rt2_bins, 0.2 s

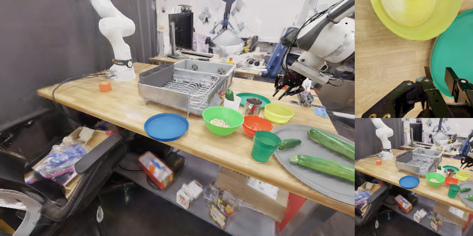R 673 -289 69, 30 19 -94, 80 49 35, 26. Camera 263 485 390, 75 -38 -54, -45 -89 1

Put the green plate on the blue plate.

0 131 129 119 128 128 128 179
